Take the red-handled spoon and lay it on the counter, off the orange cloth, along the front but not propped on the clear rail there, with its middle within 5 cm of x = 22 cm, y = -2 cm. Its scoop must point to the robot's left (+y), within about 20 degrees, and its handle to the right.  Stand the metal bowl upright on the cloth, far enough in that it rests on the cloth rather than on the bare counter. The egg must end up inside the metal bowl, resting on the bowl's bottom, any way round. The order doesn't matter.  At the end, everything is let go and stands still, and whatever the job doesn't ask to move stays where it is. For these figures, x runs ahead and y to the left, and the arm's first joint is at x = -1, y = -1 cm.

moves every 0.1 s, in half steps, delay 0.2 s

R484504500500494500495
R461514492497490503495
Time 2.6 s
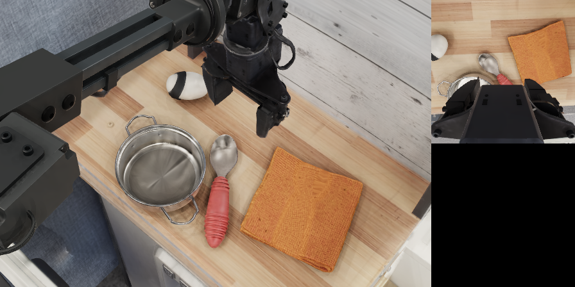C558 R508621335505600499429504570056

R431522493497472505488
R408526492497458507490
R390530492499450506484
R381534492499444506488
R393542489497456505492
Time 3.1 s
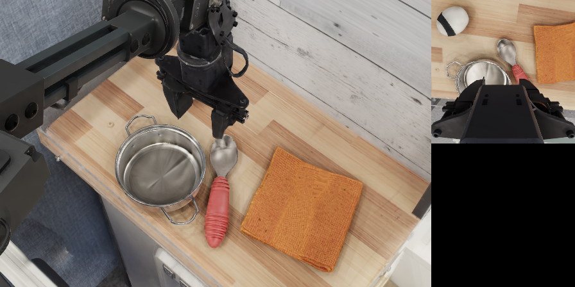C558 R492626336503600501413502550038

R410550490497472503500
R444550488495488503500
R473548488492496502500
R489530488492502502500
R495518487492502502500
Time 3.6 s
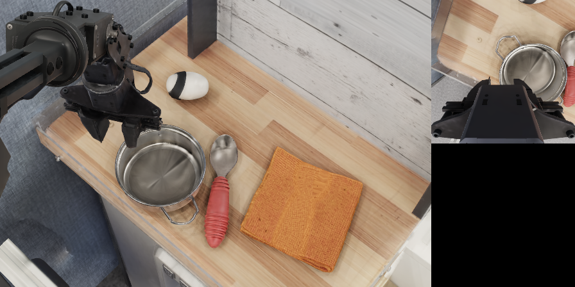C558 R475634337501600506404499527030

R495510489494502501500
R495508489494502501500
R495508487494502501500
R495510487492502502500
R498508490
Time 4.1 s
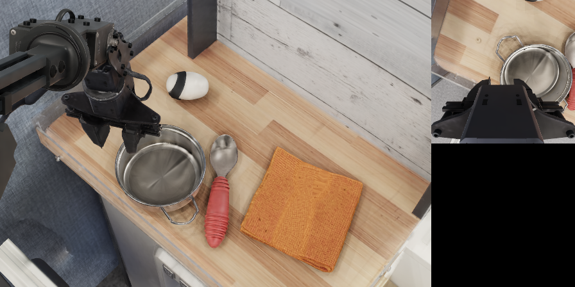C558 R475636336501600505404499527030

R499504494
hold
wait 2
R500514498
R502528498
R502534500
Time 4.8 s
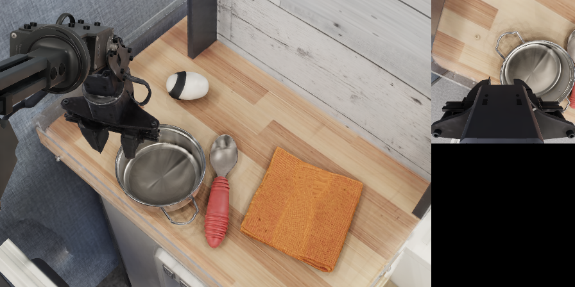C558 R474637335500600502404500528030

R502532500
R502526500
R500520500
R500512502500500498470
R502504500500498498470
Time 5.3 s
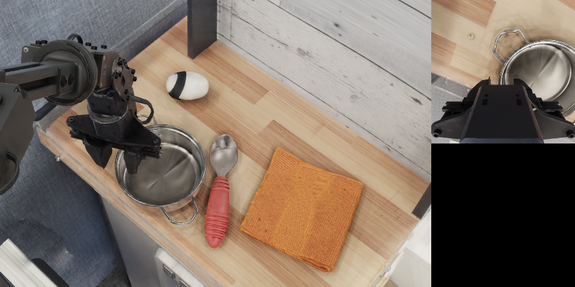C558 R474644335500600502404500529030

R502500502502498500484
R500500502502500502494
R500500502502500500494
R500500500500500500494
R502500500
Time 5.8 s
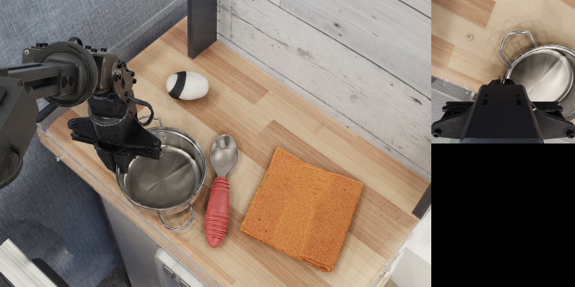C558 R474645335501600501404500528007

R500500502
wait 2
R500480502
R500460502
R512430499
R526410496
R572434490
R611468483507502496495
R631486471503508497495
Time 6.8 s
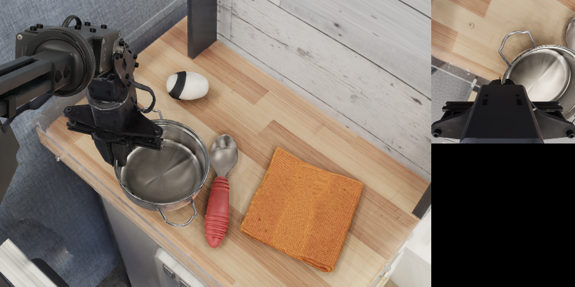C558 R479634332499600500403500524006

R634490468502508498495
R622496470500510498495
R612504471498510500495
R571518480
R535530490
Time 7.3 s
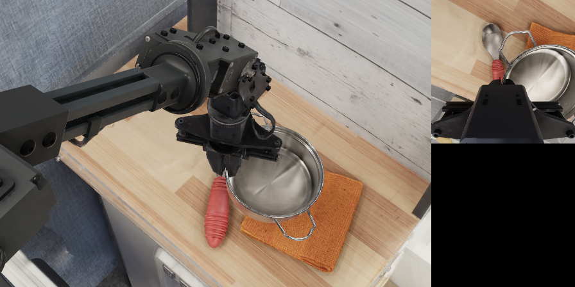C558 R508633325501600502404501526006

R512520497
R504504501
R504494501
R506494501
R504494501
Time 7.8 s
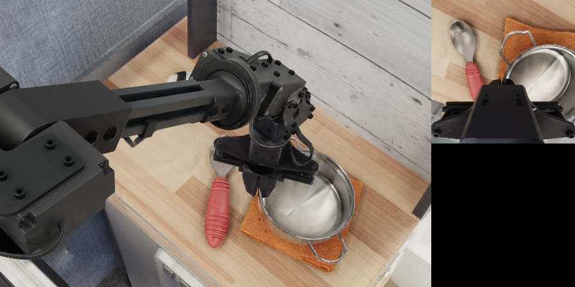C558 R512638324499600500404499529006

R507492503
R504494501
R502496500
hold
R502516500
R502534502
R502536500
R497534495
R495524495497498503525
R497510497498498502525
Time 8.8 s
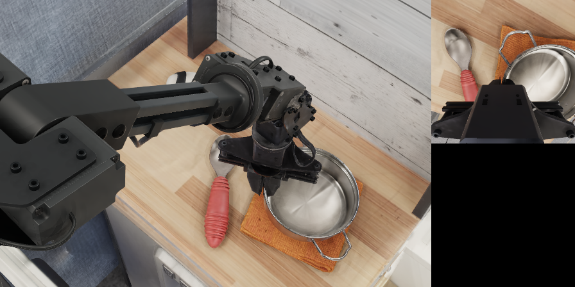C558 R514642325502600502404501529006

R497506497498500500517
R497506497
R497504497
R497504497
R498504498
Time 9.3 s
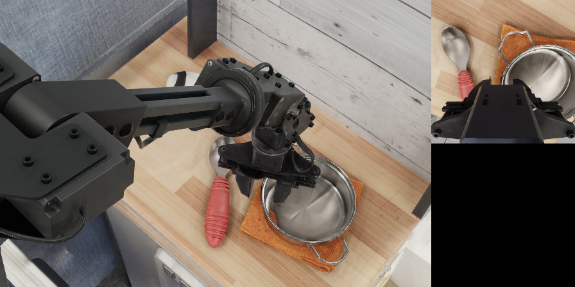C558 R513643325501600502404501528029

R498504498
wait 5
R500484500
R500466500
R496436501502494500500
R492410502502488500500
R464426502505482497511
R432458499505476495511
R440516499502476498510
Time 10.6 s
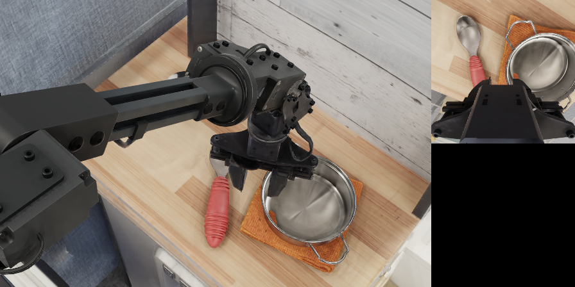C558 R511631324501600502403500523034

R463560500500480500505
R485558497498488500500
R491548496497494503500
R498522500
R498506498
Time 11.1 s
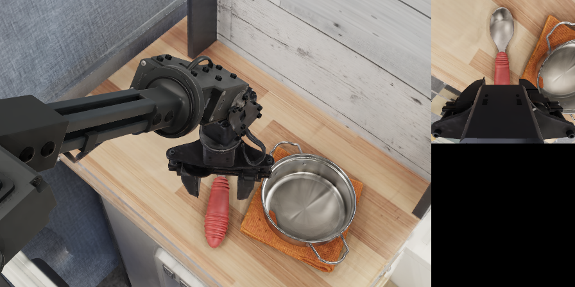C558 R502639323502600503401501510043

hold
hold
R498514500
R497530503
R494532499
R496528499
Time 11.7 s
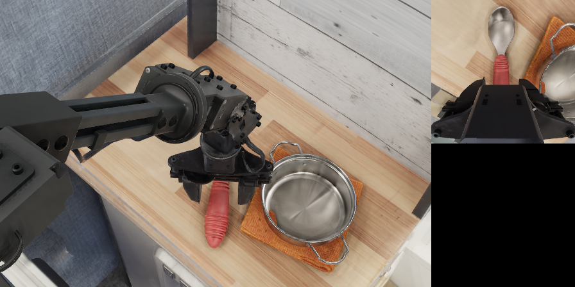C558 R502643323502600503400502510043

R498514500500500500460
R496504501500500500460
R496500501500500500472
R498500500500500500477
R498500500500498500477
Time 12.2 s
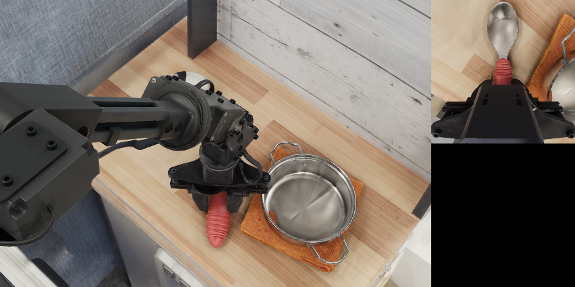C558 R502646323502600502400501509024

R498500500500500500477
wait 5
R500482500500496500490
R500462500500494500490
R507450486500464500490
R517436476502436500490
R526454459502432500490
R531474446503432497490
R533494437502434500490
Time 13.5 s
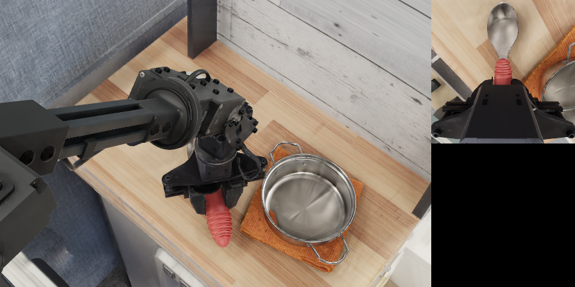C558 R502637319500600502406501465024

R532508431500434500490
R524520450500464500490
R514530470500492500490
R510520488
R505506493
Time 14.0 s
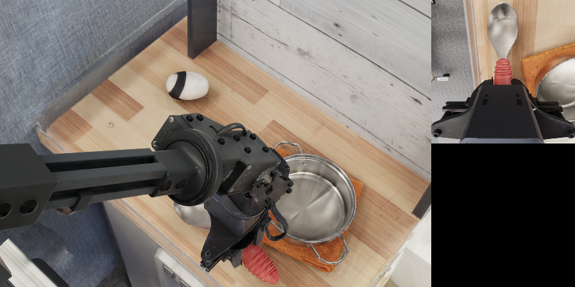C558 R507639307501600503433503426024

R505500497
R503500497
R503500497
R505500497
R503500497
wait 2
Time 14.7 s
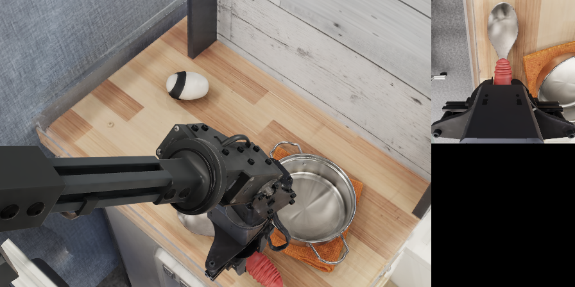C558 R507640306501600502432502427024

hold
R500514500
R502526500
R500528498
R497526497
R498514498498500500515
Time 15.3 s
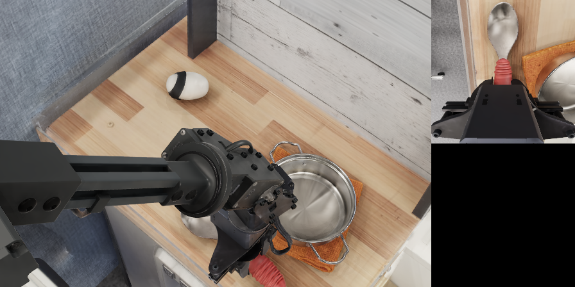C558 R508644306502600502432503427024

R498506498498500500515
R498502498500500500512
hold
hold
hold
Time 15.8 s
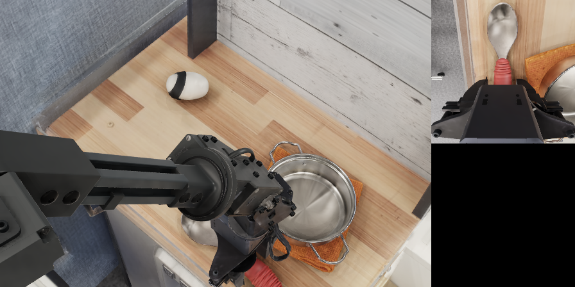C558 R508646306501600502432502426037

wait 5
R500480500
R500458502
R496434517
R496412536
R488440583503478495500
R475476614503460495500
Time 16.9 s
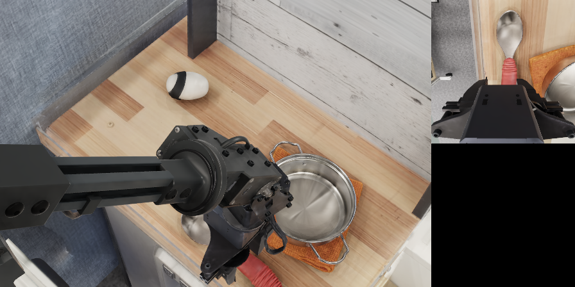C558 R506636307498600500431499427037

R461494628500444498507
R457500629496434501507
R457500629498432500509
R459502626498436500506
R460502616498456500500
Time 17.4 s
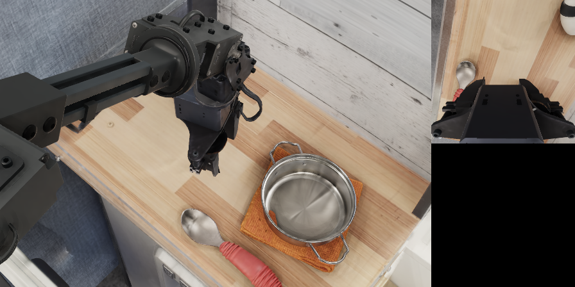C558 R499632338501600504470504405046

R463504609498476500500
R474514574498488500500
R483526543498494500500
R492516518
R498504511
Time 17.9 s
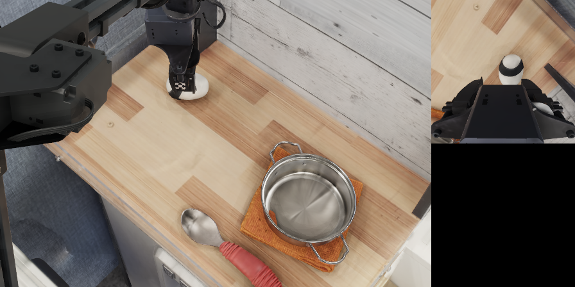C558 R492635359500600502493502400049

R498496509
R499494506
R499494504
R499494504
hold
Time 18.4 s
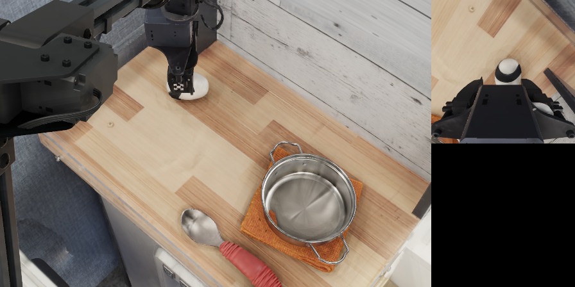C558 R492635360499600502493502400049

hold
hold
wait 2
R502518502500504500500
R503536503500510500500
R502548502498508500500
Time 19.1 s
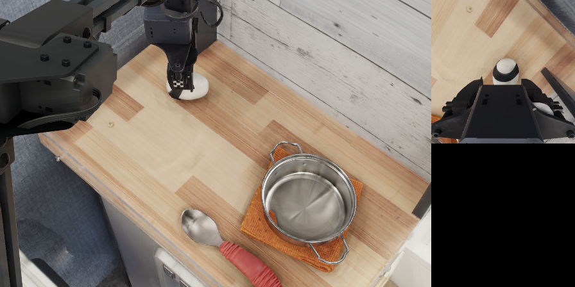C558 R491636360500600502492502400049

R502550500
R500540498
R499530496
R499518494498500500467
R499510496500500500467
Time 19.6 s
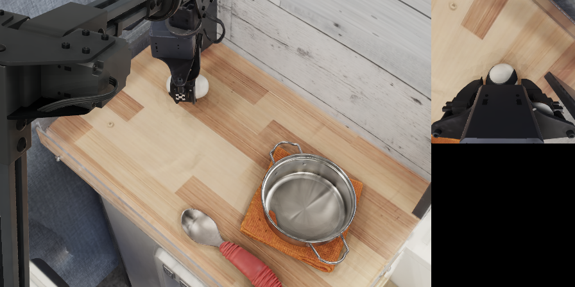C558 R492644362500600503488503401049

R499506496500500500480
R499506496500500500490
R499506494498500500490
R499506494498500500490
R499504496
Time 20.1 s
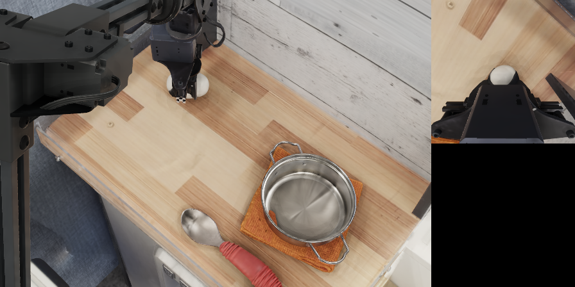C558 R492645362500600503488503401027

R500504498
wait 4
R500476498
R500454498
R520428479
R542408458
R570428427
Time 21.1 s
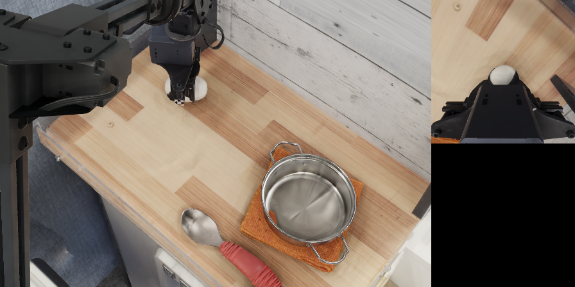C558 R492641359499600500488500401027

R592464399
R598486388502506500490
R598488390502508498490
R594492397502506498490
R588494400502506498490
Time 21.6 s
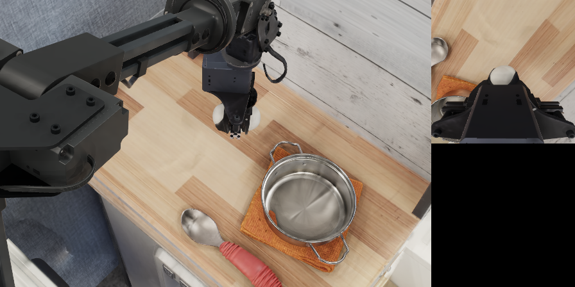C558 R511633336498600500489500401027

R565506426502506498490
R544512451
R521506477
R506500492
R503498497
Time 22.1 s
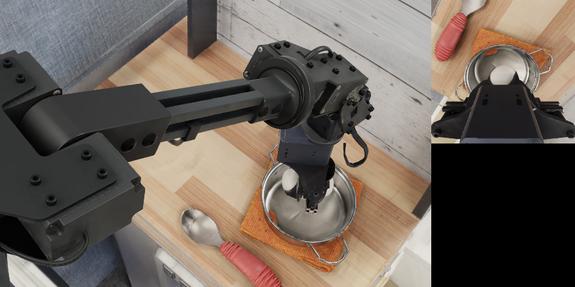C558 R524634321500600501487501401027

R503496497
R504496499
R504496499
R504498499
R504498499
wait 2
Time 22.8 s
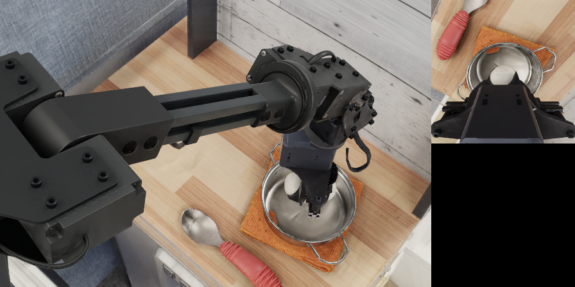C558 R524634321500600501487501401027

hold
R502514500
R502530500
R497536497
R495542495
R495534497
R498526498
R497516497498500502519
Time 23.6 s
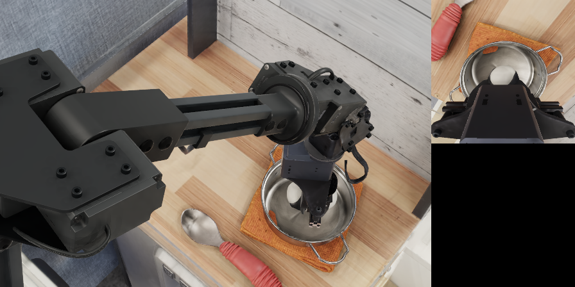C558 R525640321502600503487503401027

R495510497498500502519
R496504499500500502512
R496504499
R498504498
R498504498
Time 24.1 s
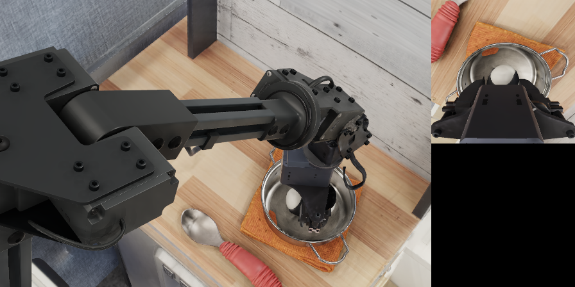C558 R526642321502600502488503401044

R498504498
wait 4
R498484500
R500468500
R500440500
R500418502
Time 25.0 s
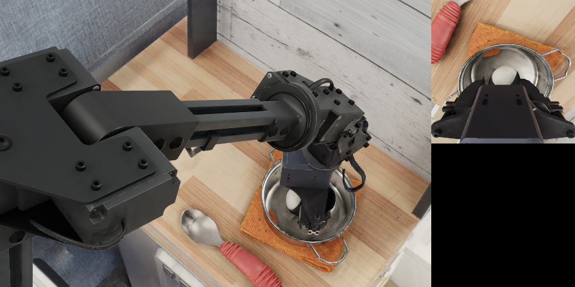C558 R525642320500600501488501401044

R490414519503502495508
R474422530503502495508
R468448532502498498508
R472468531502496498505
R484482518
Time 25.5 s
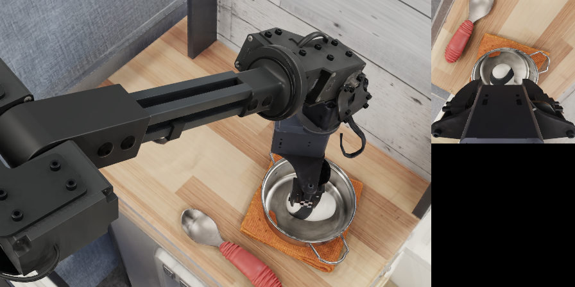C558 R520627323499600501487501401053

R494488510
R499488504
R499490504
R499490504
R499490504
R501492504
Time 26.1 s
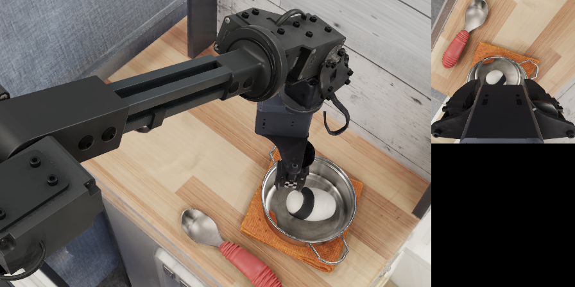C558 R518626325499600501488501401055

R500496502
hold
hold
hold
hold
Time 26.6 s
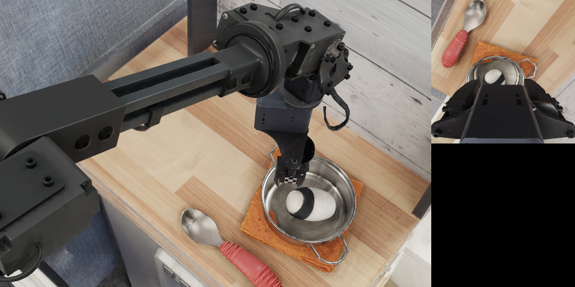C558 R518625325499600501488501401055

hold
hold
hold
hold
hold
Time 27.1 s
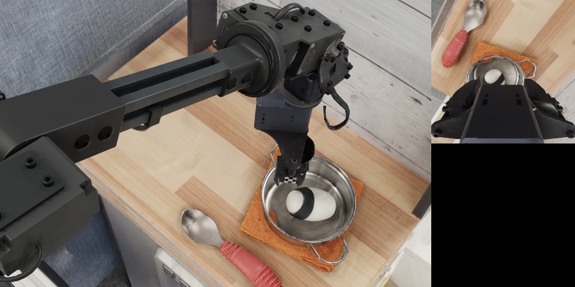C558 R518625325499600501488501401055

hold
hold
hold
hold
hold
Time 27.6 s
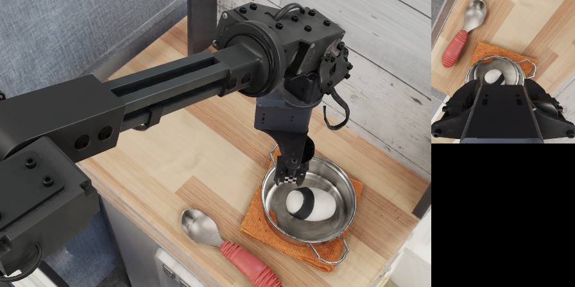C558 R518625325499600501488501401055

done
